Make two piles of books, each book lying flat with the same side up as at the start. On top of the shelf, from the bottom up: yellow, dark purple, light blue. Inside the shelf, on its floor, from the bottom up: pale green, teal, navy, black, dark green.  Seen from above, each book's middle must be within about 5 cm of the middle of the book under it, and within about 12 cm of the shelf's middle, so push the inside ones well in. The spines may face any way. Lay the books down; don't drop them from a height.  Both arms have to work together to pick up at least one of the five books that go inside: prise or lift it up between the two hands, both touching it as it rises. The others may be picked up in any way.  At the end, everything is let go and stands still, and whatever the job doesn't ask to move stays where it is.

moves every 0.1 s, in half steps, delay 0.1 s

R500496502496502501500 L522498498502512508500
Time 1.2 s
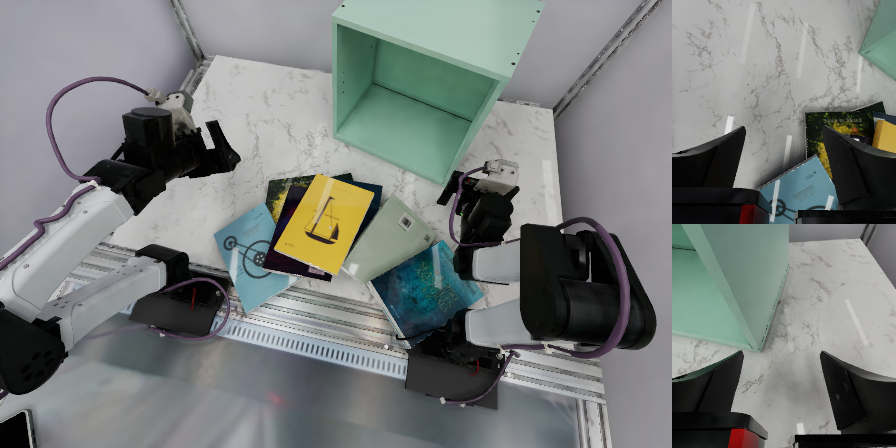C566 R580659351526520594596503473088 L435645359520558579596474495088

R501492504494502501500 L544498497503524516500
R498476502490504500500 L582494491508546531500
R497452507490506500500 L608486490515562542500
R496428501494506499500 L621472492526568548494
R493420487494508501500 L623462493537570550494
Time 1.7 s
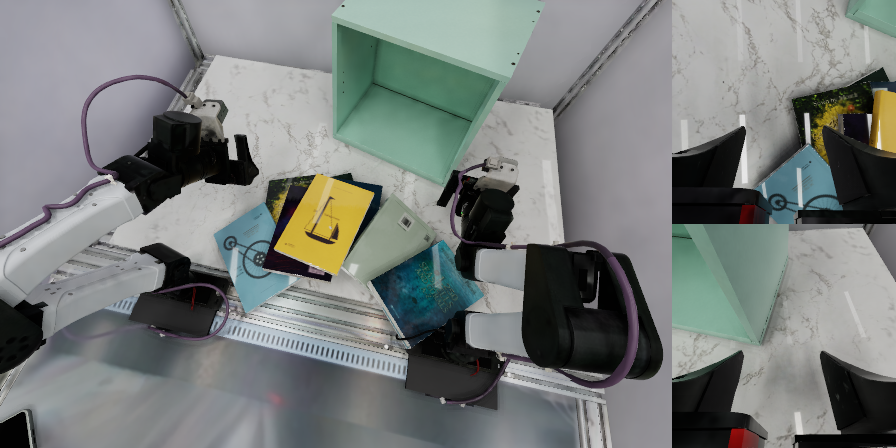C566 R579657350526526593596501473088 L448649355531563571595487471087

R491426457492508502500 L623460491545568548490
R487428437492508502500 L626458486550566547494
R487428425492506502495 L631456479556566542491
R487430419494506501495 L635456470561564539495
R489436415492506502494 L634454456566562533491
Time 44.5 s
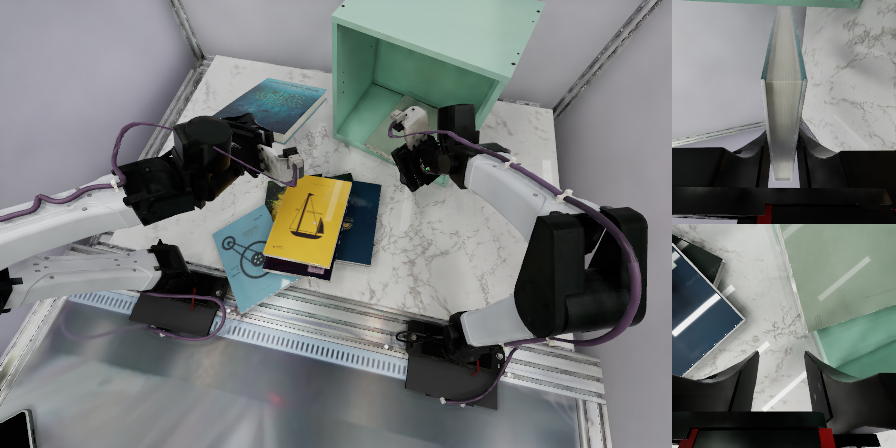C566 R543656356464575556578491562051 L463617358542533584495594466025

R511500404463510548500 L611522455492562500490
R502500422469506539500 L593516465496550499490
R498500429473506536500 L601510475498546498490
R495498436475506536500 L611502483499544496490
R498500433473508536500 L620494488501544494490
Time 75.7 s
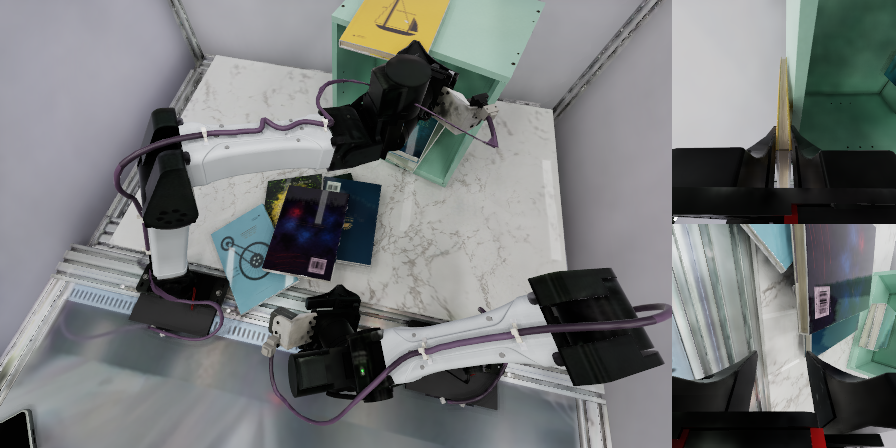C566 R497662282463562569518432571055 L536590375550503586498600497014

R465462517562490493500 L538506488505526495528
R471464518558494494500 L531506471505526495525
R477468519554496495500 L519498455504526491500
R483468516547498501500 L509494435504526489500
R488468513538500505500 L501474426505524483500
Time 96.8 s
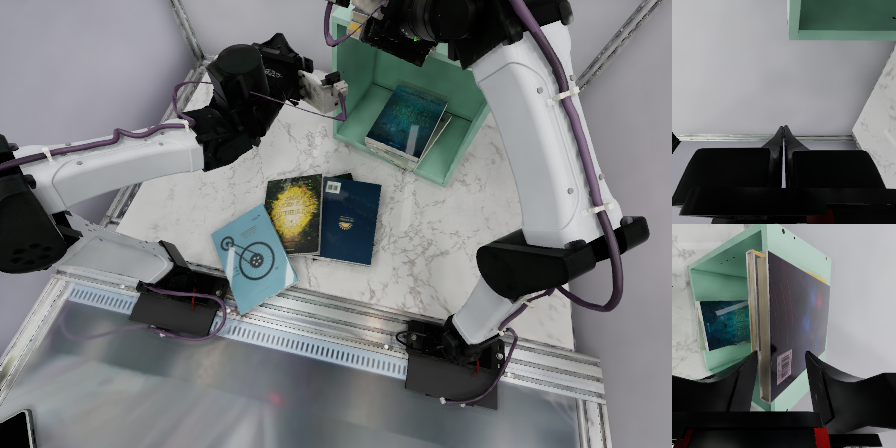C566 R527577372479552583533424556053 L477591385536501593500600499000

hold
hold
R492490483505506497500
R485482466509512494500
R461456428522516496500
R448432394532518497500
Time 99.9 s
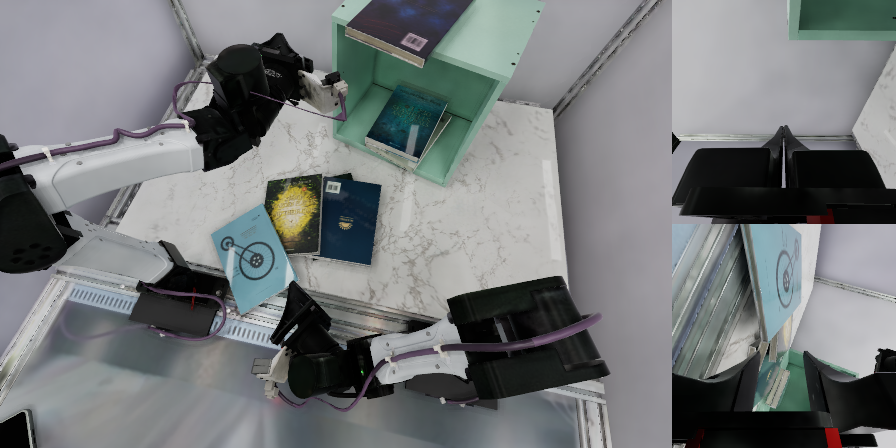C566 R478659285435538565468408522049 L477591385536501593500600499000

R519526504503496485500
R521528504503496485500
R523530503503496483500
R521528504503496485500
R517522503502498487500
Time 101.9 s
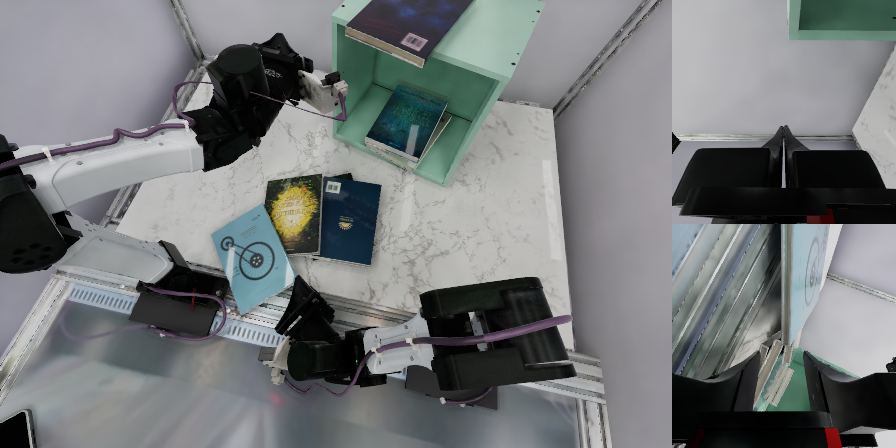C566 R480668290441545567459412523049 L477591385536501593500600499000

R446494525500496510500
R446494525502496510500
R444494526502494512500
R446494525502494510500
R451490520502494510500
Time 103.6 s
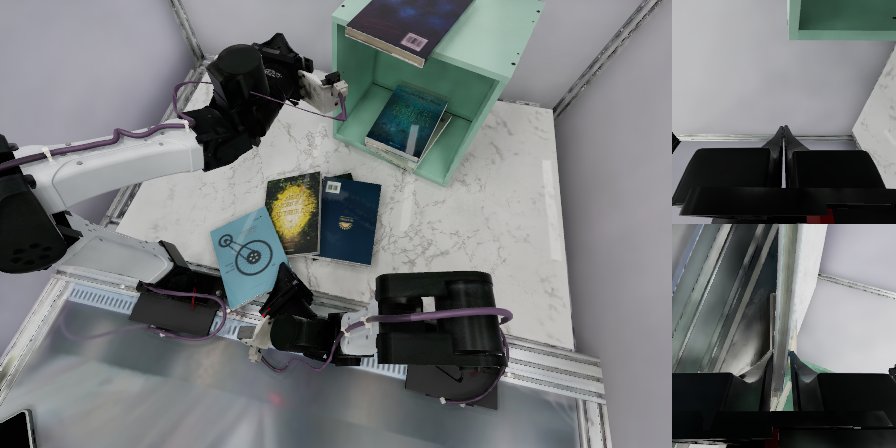C566 R469668299438538569468408522018 L477591385536501593500600499000

R495478487528488507490
R496466489535486511490
R502446487529488510485
R503426485520492508487
R503408485513494505487
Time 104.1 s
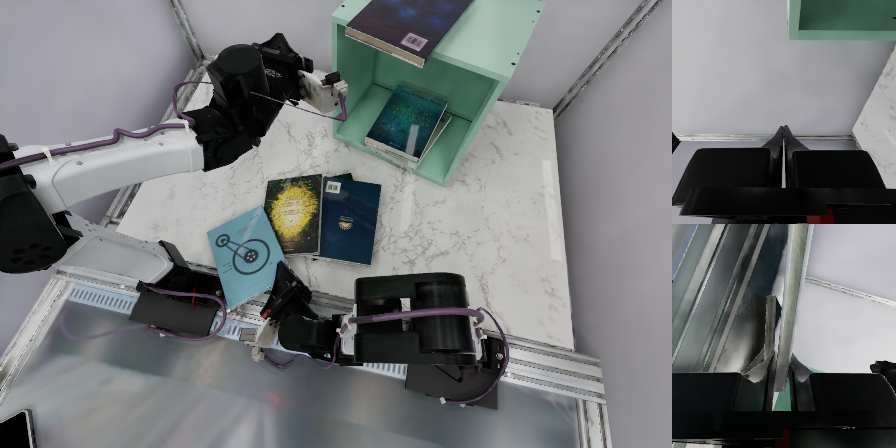C566 R468666300435529570469405510013 L477591385536501593500600499000

R501392485510496508488
R503412487508498509490
R506434491506502511490
R505444497506506517490
R506446499506508519490
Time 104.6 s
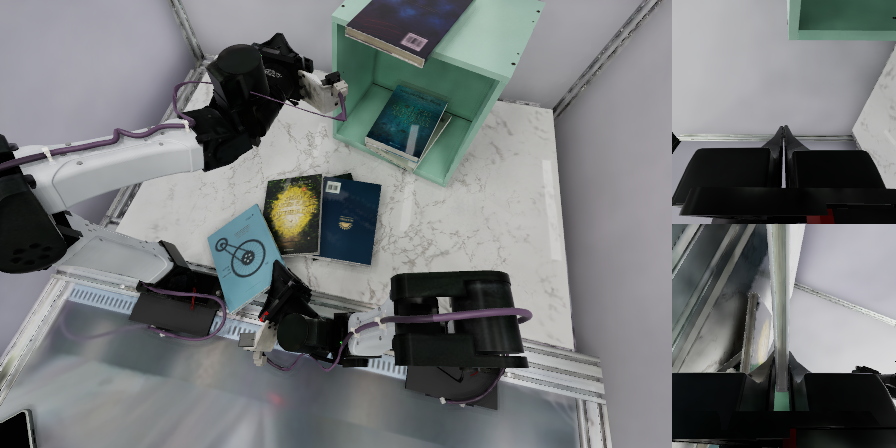C566 R467659298432531566463407505011 L477591385536501593500600499000

R505446497504508520490
R506446499504508520490
R506448499504508522490
R505452505504508522490
R506458509504510522490
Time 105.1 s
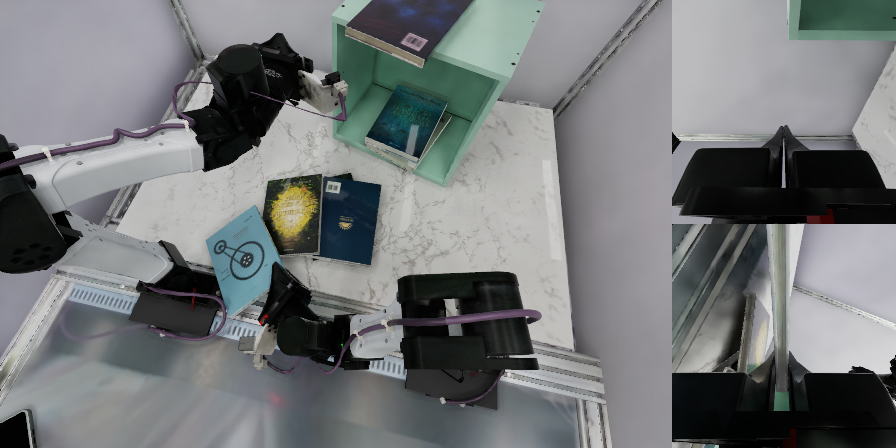C566 R467657297431531566463407504011 L477591385536501593500600499000

R504464511504510520490
R500470508502506518490
R497476505501504514490
R496484501500500510490
R496492501499500506490
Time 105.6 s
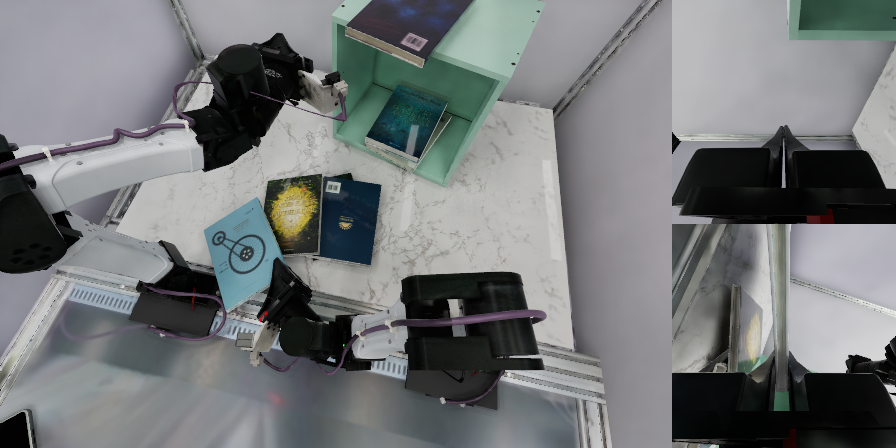C566 R468653298432525569469405504011 L477591385536501593500600499000

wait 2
R498506500
R498506500
R498506500
R498506498
R498506500
R498504498
R498504498
R498504498
R516488491502500500490
R533470481506504501490
R544458475506504501490
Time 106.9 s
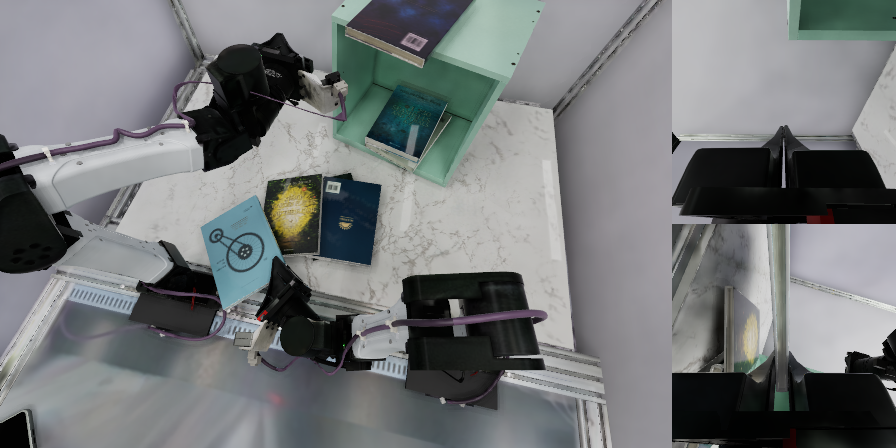C566 R468652298432523570472404504011 L477591385536501593500600499000

R545450472509506504490
R540454477509508502490
R540468484508510500490
R541474483509508496490
R543472481509506496490
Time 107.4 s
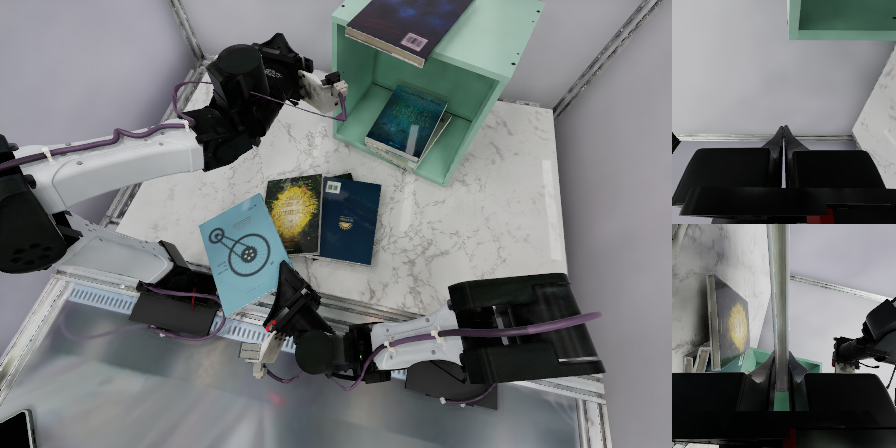C566 R474642293431517571478403501011 L477591385536501593500600499000

R544464477510506498490
R543458473509504502490
R543456473509504502490
R545460472508504500490
R548454468509502502490
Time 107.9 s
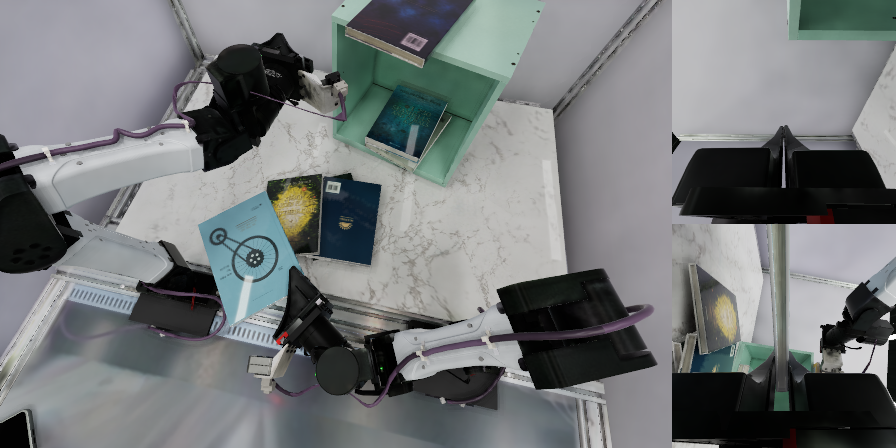C566 R480633287430510571484401499011 L477591385536501593500600499000

R550448463507498505490
R558430453504492509490
R564412446503488514490
R567398447500484518490
R566394452498482519490
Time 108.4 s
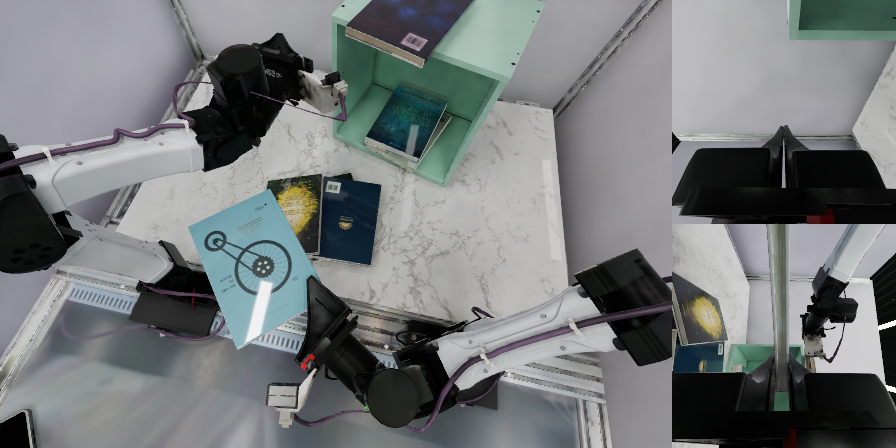C566 R489616278425499566501400500011 L477591385536501593500600499000

R558392472497484515490
R550382484495484515490
R542368506495490517490
R539366521497494517490
R533376540502506512490
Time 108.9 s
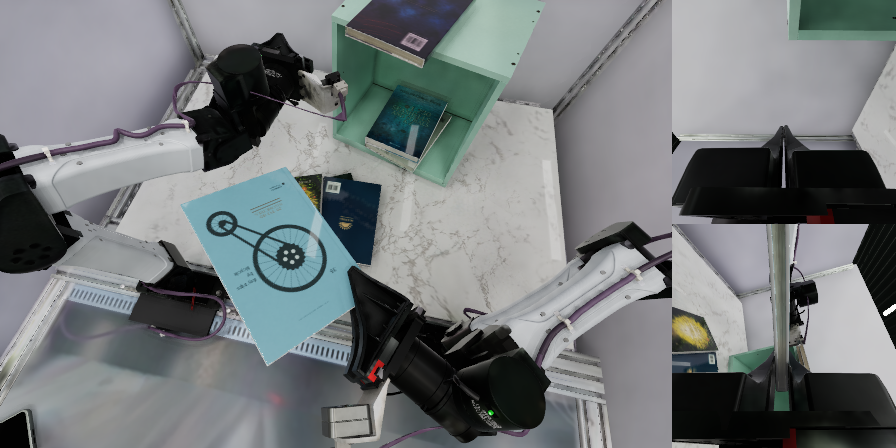C566 R503592276421488560525404512011 L477591385536501593500600499000

R529382551507514507490
R524392567513526502490
R521396571514530499490
R513406573518532496490
R500416569518532490490
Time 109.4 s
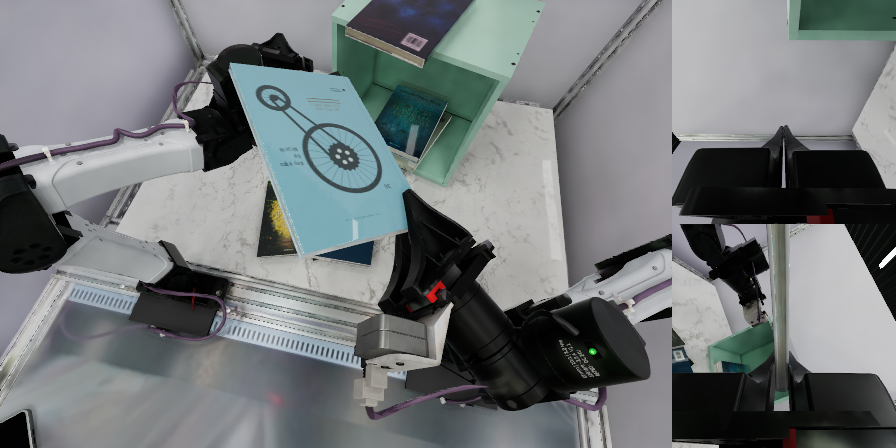C566 R517570292440481578542410510011 L477591385536501593500600499000

R485434564519528484490
R476446562518524480490
R469460547514512481490
R472466553512510481490
R480468559511512483490
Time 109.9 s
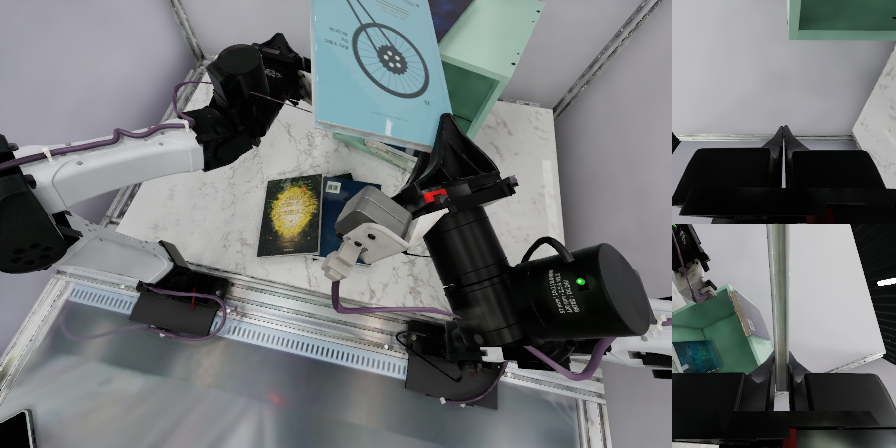C566 R524559307467478592540409493011 L477591385536501593500600499000

R480468559509510486490
R485476568507512484490
R484478573507508482490
R488480582504510481490
R493486587502510481490
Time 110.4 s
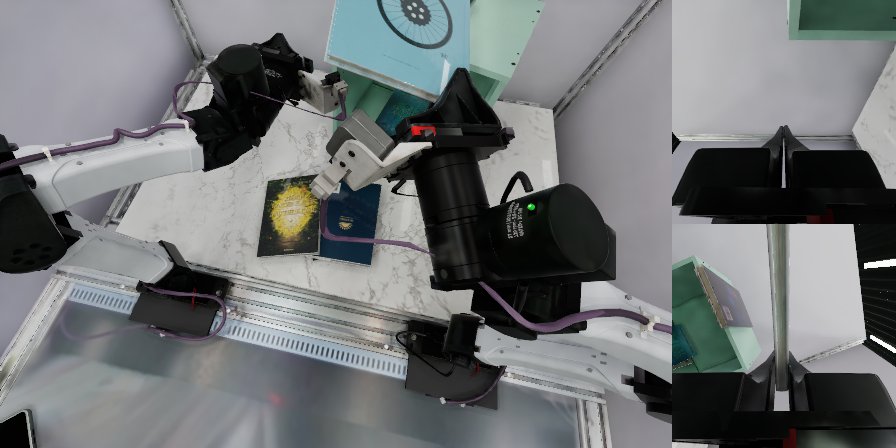C566 R529556320485477596531407483011 L477591385536501593500600499000

R493490587500504480490
R494496589498502480490
R489492564499496486490
R491492565498492488490
R494498571496492489490
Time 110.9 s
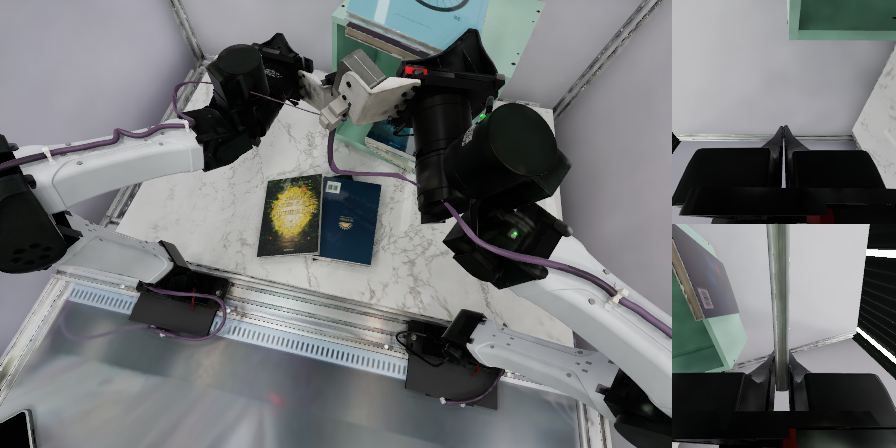C566 R535557336498481598518403481011 L477591385536501593500600499000

R503500583495492487490
R500500567496494489490
R496506568494488489490
R498508570492484489490
R504506581490482490490
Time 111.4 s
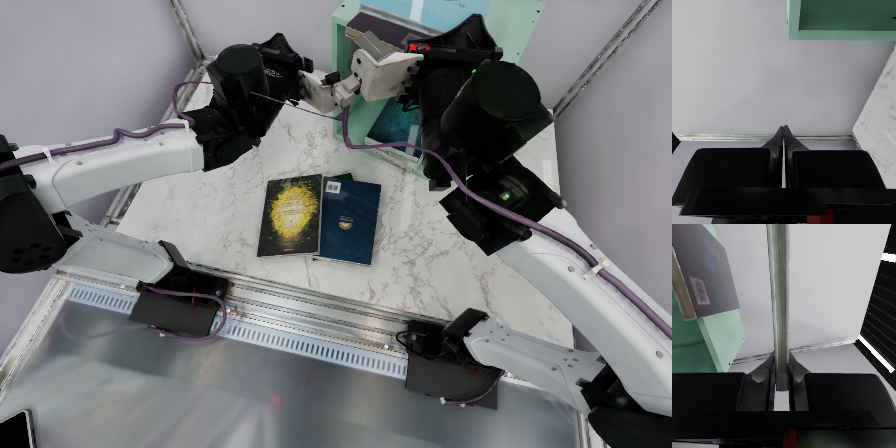C566 R539561348500486599509401486011 L477591385536501593500600499000

R505502564493488493490
R497508566491482494490
R496512568489476494490
R498508570491474494490
R503508565491476496490
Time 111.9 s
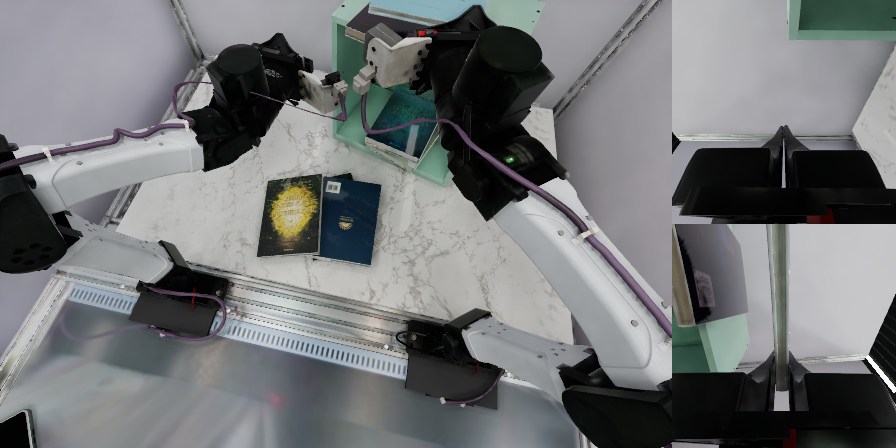C566 R545566361496495600503400495011 L477591385536501593500600499000

R491508557491474498490
R480514543496474501490
R476520533500480502490
R480526522505486503490
R484536522507490505490
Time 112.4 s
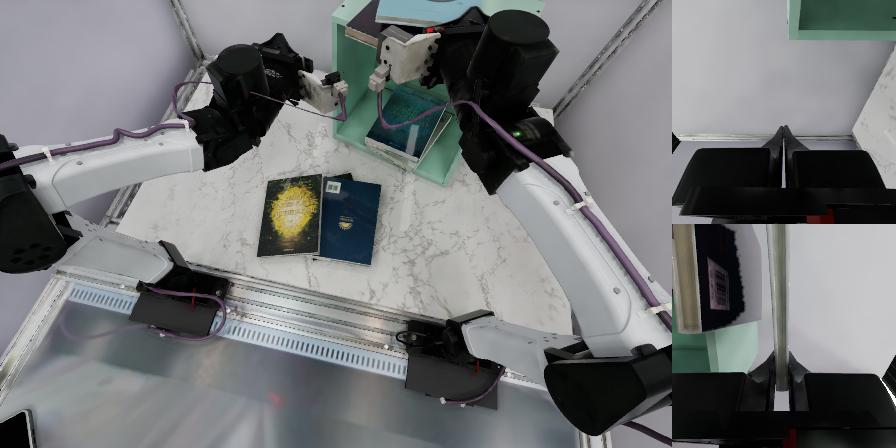C566 R547572369489503599500400503011 L477591385536501593500600499000

R488540521507492505490
R492528520509494504490
R493510518511494506490
R493502518511494506490
R493500516511494504490
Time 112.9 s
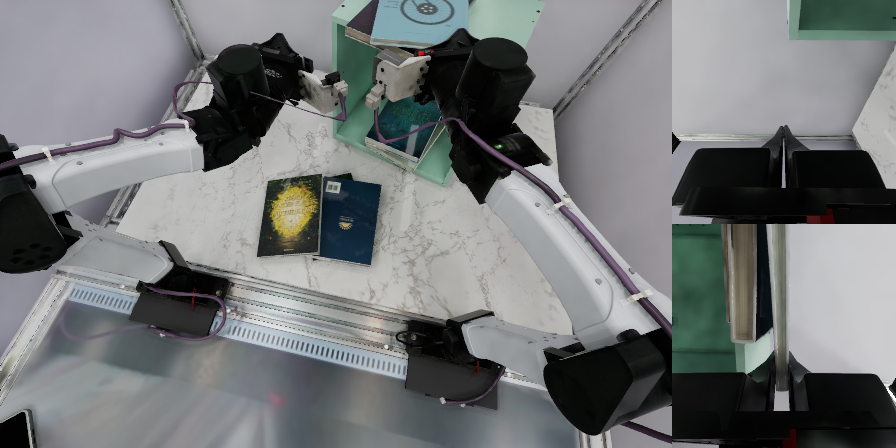C566 R546581371487505599499400505011 L477591385536501593500600499000

R491500516509496504490
R491498514509496504528
R493496514507496505528
R492496512507496503526
R492510512
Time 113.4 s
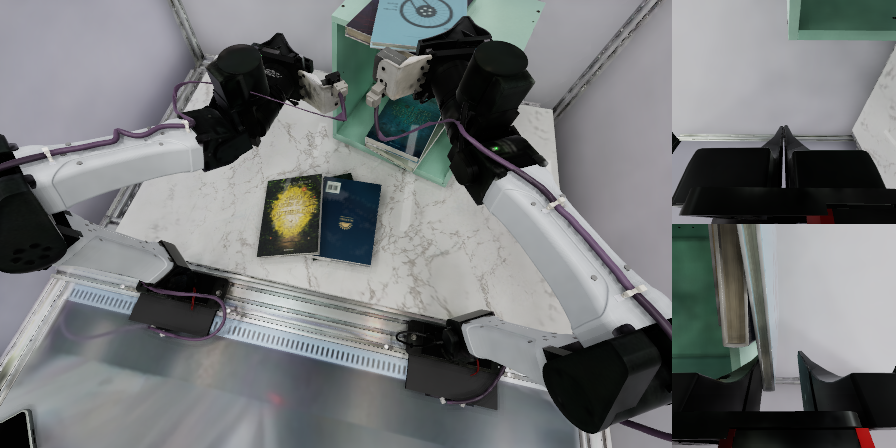C566 R546579371486500599501400500037 L477591385536501593500600499000

R492516512
R492520512
R494522509494496499500
R492520489494498499500
R492512469
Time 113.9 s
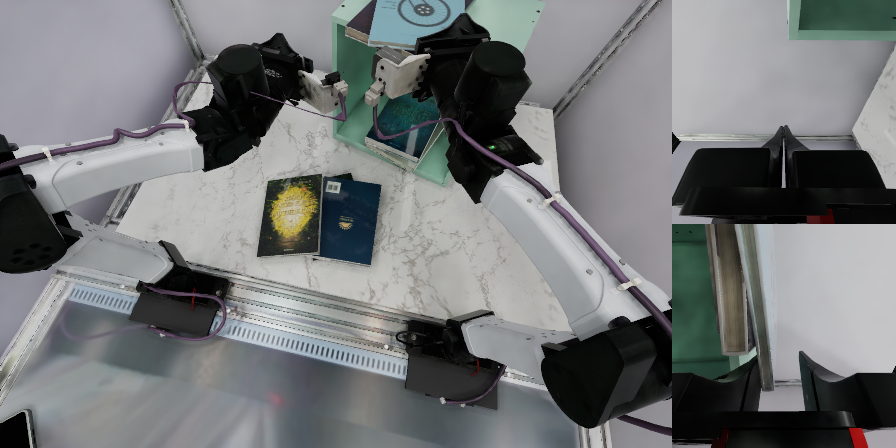C566 R545580372485499599502400499039 L477591385536501593500600499000

R492512449
R493506436
R491500435
R496508450494504499500
R502516461491506498500
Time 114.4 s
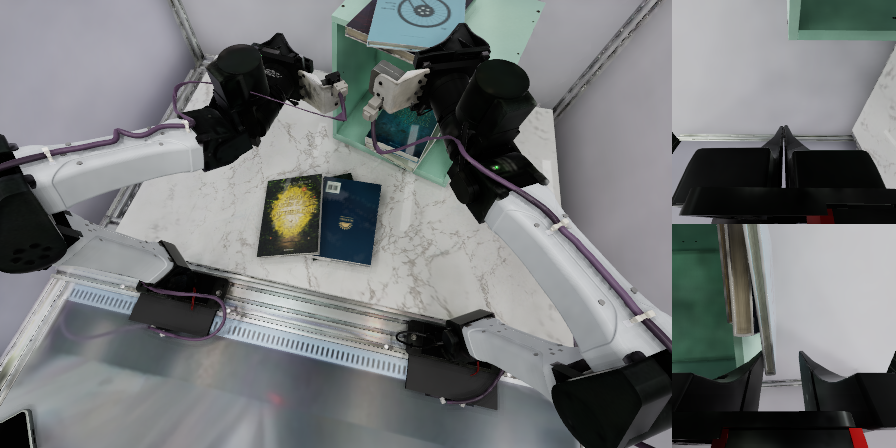C566 R543579365482497598502400497039 L477591385536501593500600499000

R505514466491506498500
R505514466493506497500
R503514465493506497500
R501512467493506497500
R502512469491506498500
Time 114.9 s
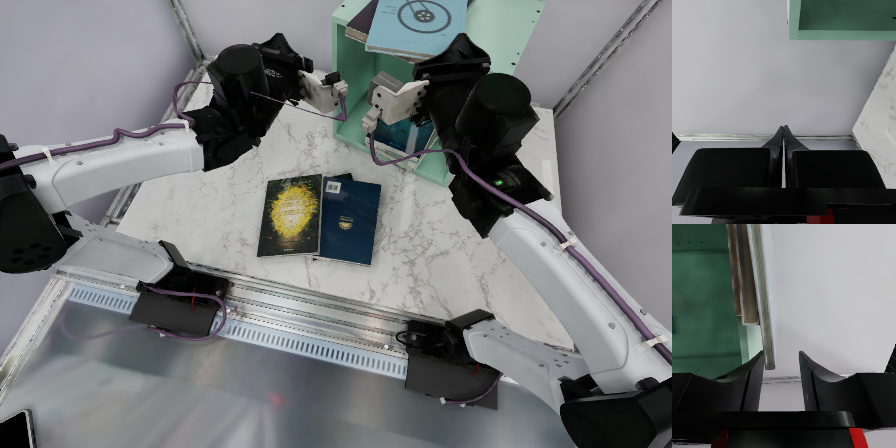C566 R542580360482497598503400497039 L477591385536501593500600499000

R504512471491506498500
R505514474493506497500
R506514480493504497500
R507512484493504497500
R506512489493504497500
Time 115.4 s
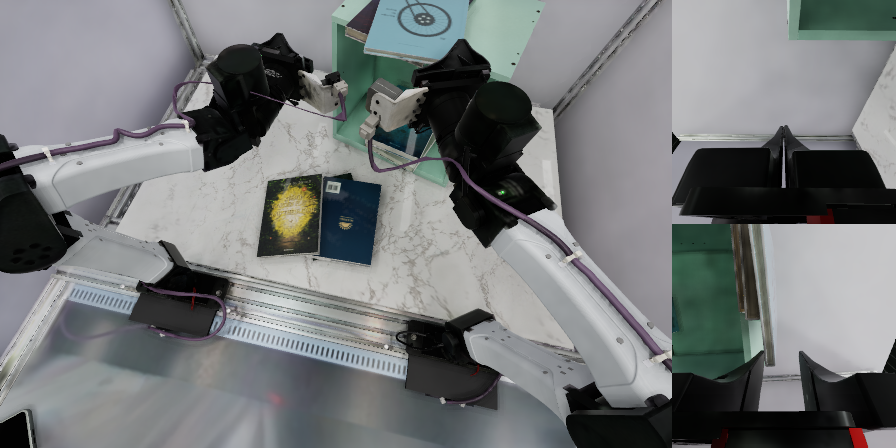C566 R542580358482497598503400498039 L477591385536501593500600499000

R506512489493504497500
R506512489493504497500
R504512491493504497500
R503512493493504497500
R502512498
